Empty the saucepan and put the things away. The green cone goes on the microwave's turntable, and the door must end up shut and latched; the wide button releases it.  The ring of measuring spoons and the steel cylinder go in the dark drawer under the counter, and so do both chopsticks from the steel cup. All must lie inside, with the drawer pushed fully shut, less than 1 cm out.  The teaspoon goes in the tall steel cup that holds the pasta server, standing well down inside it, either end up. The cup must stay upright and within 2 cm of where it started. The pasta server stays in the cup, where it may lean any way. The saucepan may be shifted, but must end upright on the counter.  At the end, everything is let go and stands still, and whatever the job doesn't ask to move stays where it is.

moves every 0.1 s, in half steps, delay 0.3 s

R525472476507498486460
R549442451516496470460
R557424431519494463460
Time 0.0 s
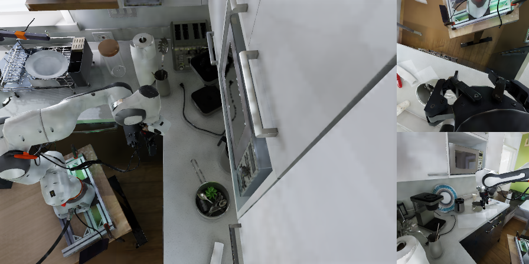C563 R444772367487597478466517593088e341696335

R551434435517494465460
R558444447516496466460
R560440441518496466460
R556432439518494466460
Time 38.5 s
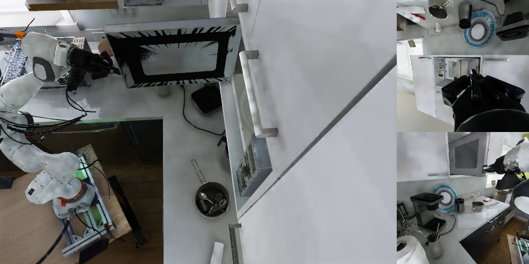C563 R431689410595520476525500597000e286754390

R518500447
R515500432500496500500
R512500456
R515502461501494502500
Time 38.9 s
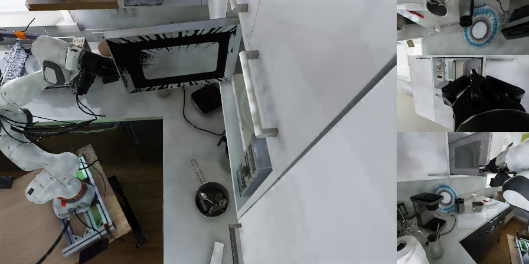C563 R440688401595520476525499597000e288748390

R517500453
R526500430498496501500
R519500456
R517500465500494500500
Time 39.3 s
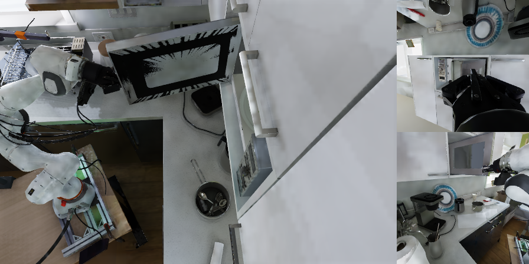C563 R443688390595521478523499597000e287745387

R519500456500494500500
R530500432500494500500
R523500458500494500500
R521500467500494500500
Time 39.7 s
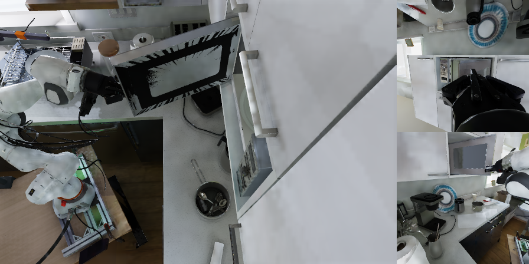C563 R447688379596521479521500598000e288740384

R526500459500494500500
R539500436500494500500
R528498460500494500500
R526500471500494500500
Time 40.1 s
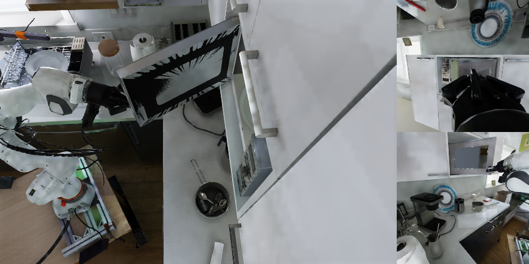C563 R452688369596521482519500598000e289733379

R532500465
R548500442500494500500
R535498462
R532498472500494500500
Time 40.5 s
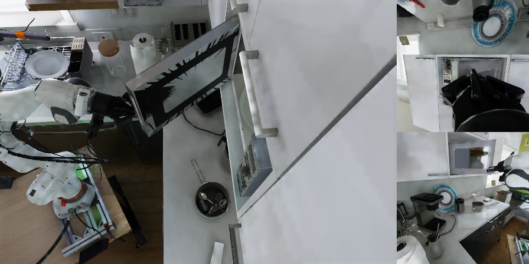C563 R459688360597521485516500599000e293725374

R537498469500494500500
R556500446501494502500
R540498466
R535496477500496500500
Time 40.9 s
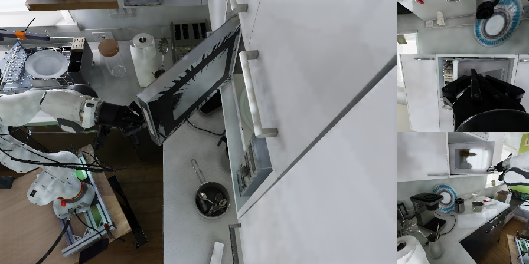C563 R466688351597521487513500599000e298717368

R541498475499494498500
R564502455
R547500469
R539496479500496500500
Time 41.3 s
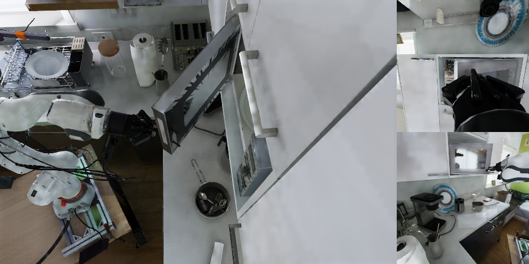C563 R475688344597521490511500599000e305710362

R543496481500494500500
R567500463500494500500
R550500474
R542498484500496500500
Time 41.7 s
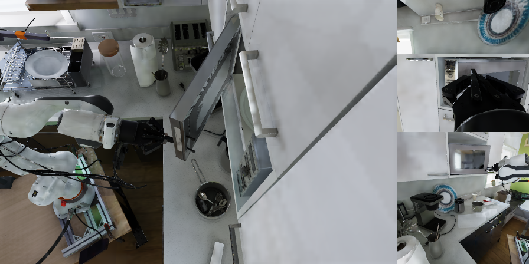C563 R484688338597521492508499600000e314704355

R548498485
R574500470500494500500
R555500478
R546498489500494500500
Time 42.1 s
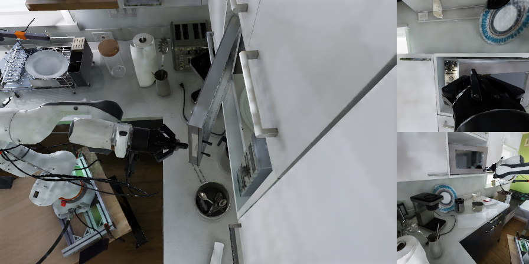C563 R495688333598521495506499600000e324699348

R549496491
R573500480500494500500
R556502482
R545500492500494500500
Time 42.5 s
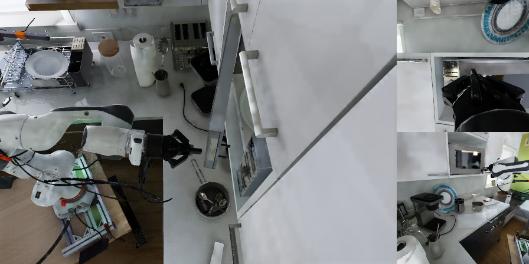C563 R506688329598521498503499600000e335697342

R542496498
R555500492500494500500
R551504490
R527500497
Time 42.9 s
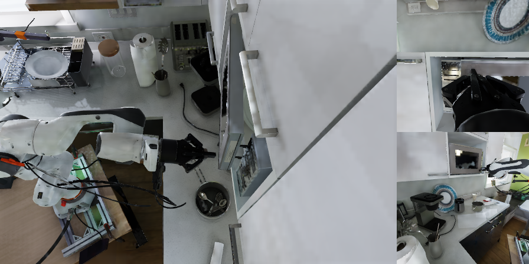C563 R516688326598521501500499600000e345697338

R518496502
R521500503
R528502503
R529502505
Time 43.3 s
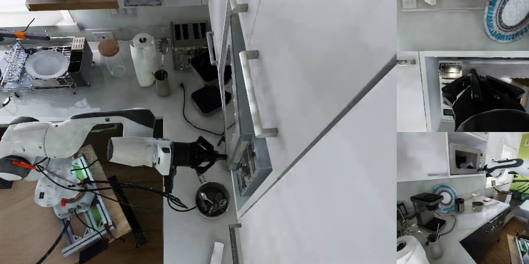C563 R523688325598521502498499600000e353697337

R522502505
R518502505
R515502504
R518502505
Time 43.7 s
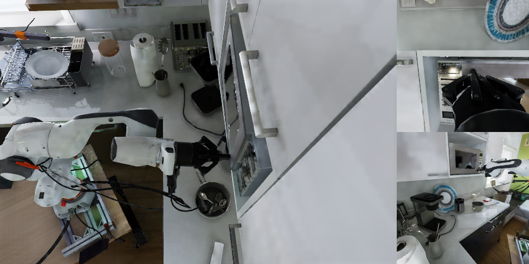C563 R526688325598521502499499600000e355697337

R518502505
R518502505
R516502506
R512502507
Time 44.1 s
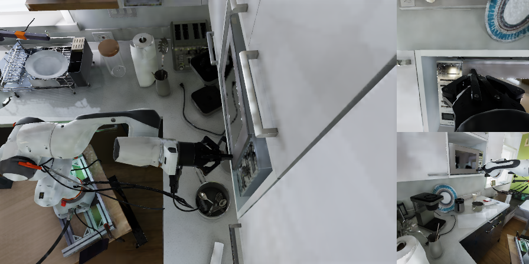C563 R528688325598521502499499600000e357698336

R509502506
R505502504
R505502504
R505502504
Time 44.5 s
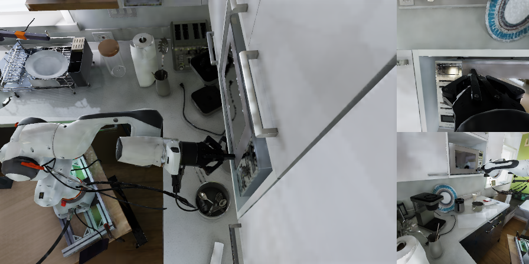C563 R529688325598521502499499600000e358698336

R505502504
R505502504
R505502504
R487502502500498500530
R470502498500498500530
R462502497500498500526
R477504498499500503518
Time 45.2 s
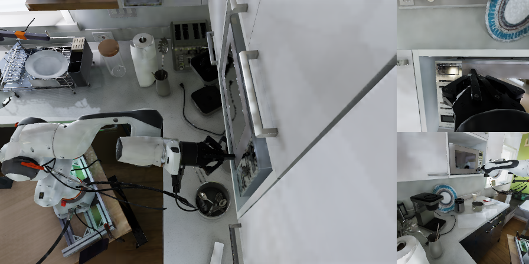C563 R529688325598521502498499600003e357698336

R488506501499500503509
R489506498
R483502497
R482502498
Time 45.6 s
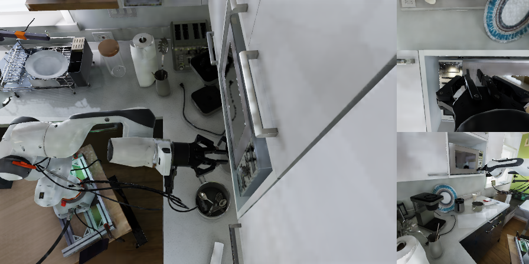C563 R523688325598522502498499600030e352697337

R486504497
R487506499
R487504499
R491504501
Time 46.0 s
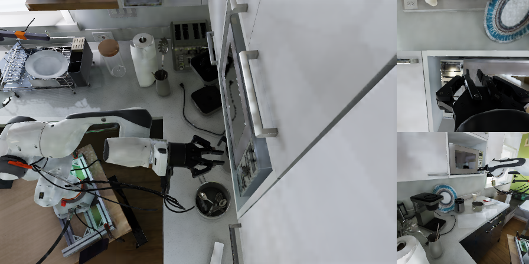C563 R520688324598522502498499600030e349697337

R496502501
hold
hold
hold
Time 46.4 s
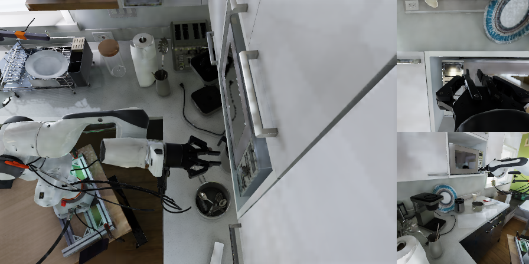C563 R518688324598522502498499600030e347697337

hold
hold
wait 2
R504522488502500503500e503500498
R505582453508504516500e508500497
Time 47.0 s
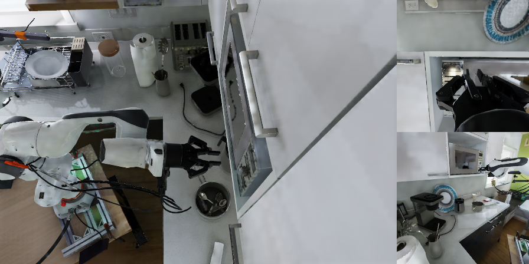C563 R518688324598522502498499600030e347697337

R500664409517510532500e511500495
R479736375528514546500e514502493
R447780362541516552500e518502491
R406800365551516552500e519502485
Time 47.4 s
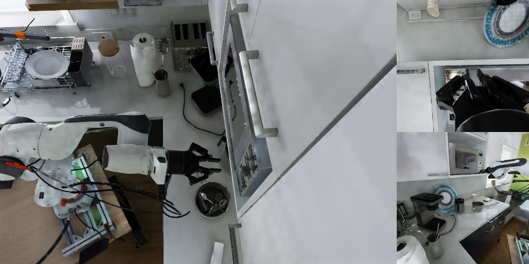C563 R518706314594533501502492600030e349697336

R367802382561520548500e518502481
R338784415570522540500e516504477
R327746449574526528500e514504474
R330700478576532514500e512504471
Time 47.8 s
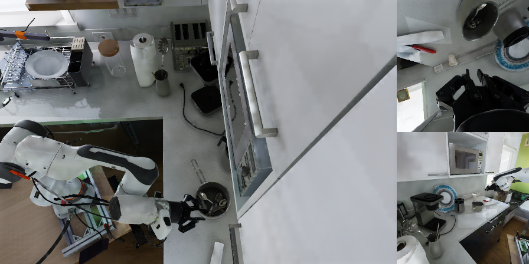C563 R499770286575566509525459588030e353697332

R345656497572536503500e507504471
R369612508562538492500e506504472
R397574508552538487500e502504474
R423548507542534487500e500504478
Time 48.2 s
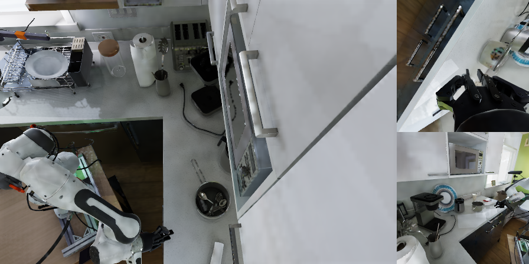C563 R463816280570564530549425545030e355698326

R448528505528528488500e501502483
R472514502514516493500e501502490
R491504501505506497500e501500497
hold
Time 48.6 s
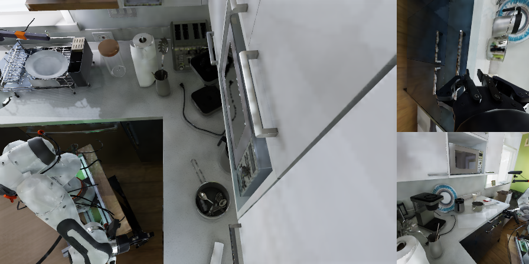C563 R446827281583547529548412506030e355699322

hold
hold
hold
hold
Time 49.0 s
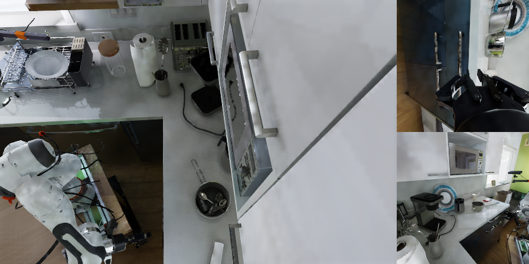C563 R445828281585546527547412503030e355699321

hold
R512526504
R524554508
R528560510
R532554508
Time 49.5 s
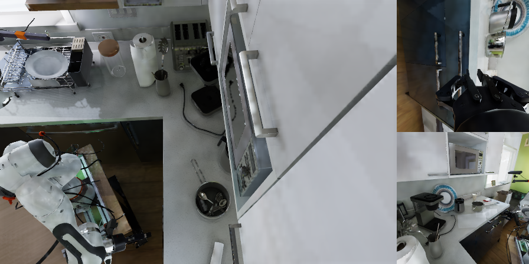C563 R445829281585546527547412502030e358700319

R529542505
R526542507
R527534508
R527518504
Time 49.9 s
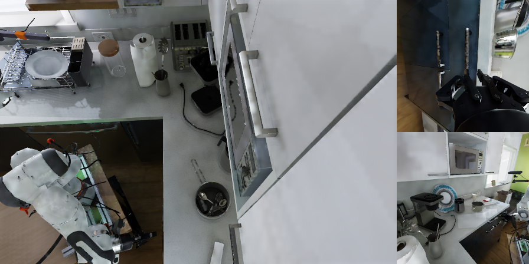C563 R451841284585546527547412502030e368704313

R524514508
R515512504
R511510502
R513506501
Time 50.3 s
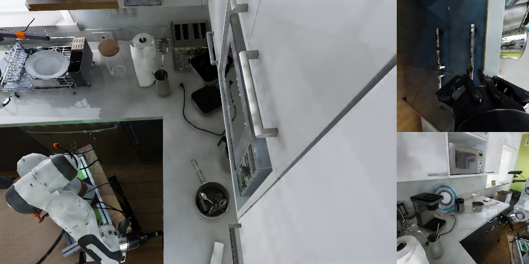C563 R456846285585545528547412502030e374708309

R514508503
R513510506
R511508502
R512508504
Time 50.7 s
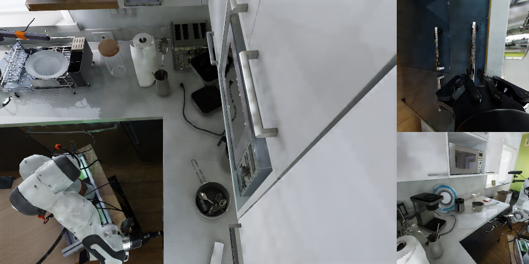C563 R459848286585545528547412502030e376709309

R508504502
R503504501
hold
hold
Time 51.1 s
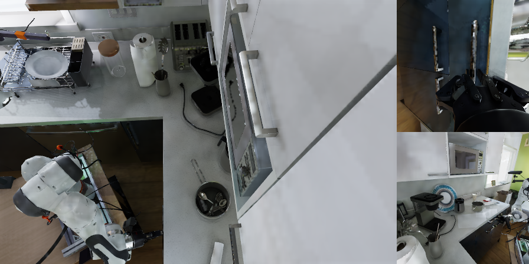C563 R461849287585545528547412502030e378710308

hold
R499500498498500501470
R499500498500500500470
R500500500500500500474
R500498500500500500483
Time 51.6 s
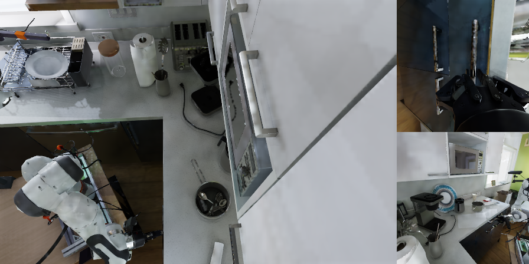C563 R461849287585546527547412503026e378710308

R500500500
hold
R500500500500500500514
hold
R477500498500500500484
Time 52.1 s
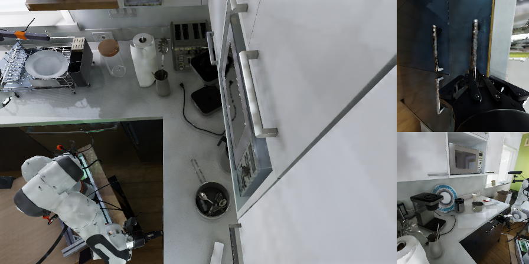C563 R461849287585546527547412503016e378710308

R455500496500500500476
R430498496499500510474
R413506495498500523483
R441506498499500520484
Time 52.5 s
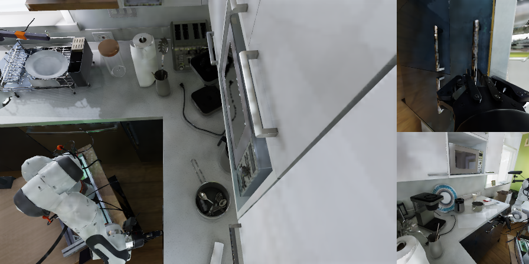C563 R458848286585545527546411502017e376709309

R448508498498498523484
R443508497500498529490
R438508498498500530490
R427510498497500528490
